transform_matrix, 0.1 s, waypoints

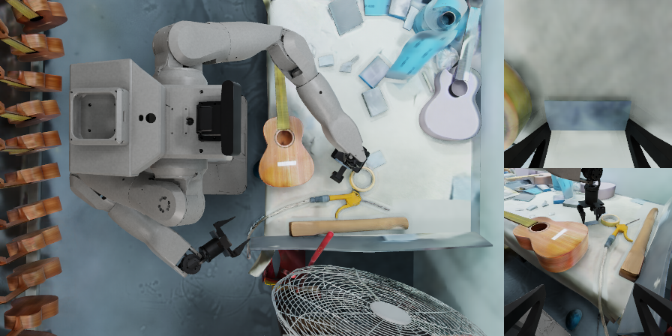R 160 -334 198, 79 52 -33, 56 -83 2, 89. L 569 -79 12, 1 0 -100, -83 56 -1, 74. Camera 185 -120 1992, 1 0 -100, 100 0 1
right matrix: 0.263 0.557 0.788 0.160 0.205 -0.830 0.519 -0.334 0.943 0.025 -0.332 0.198; gripper: 0.089
left matrix: -0.560 -0.828 0.008 0.569 -0.828 0.560 0.001 -0.079 -0.005 -0.006 -1.000 0.012; gripper: 0.074

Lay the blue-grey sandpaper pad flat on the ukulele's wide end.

right matrix: 0.267 0.560 0.784 0.161 0.206 -0.828 0.521 -0.333 0.941 0.022 -0.337 0.199
left matrix: -0.562 -0.827 0.003 0.567 -0.827 0.562 -0.002 -0.078 0.000 -0.004 -1.000 0.012; gripper: 0.069
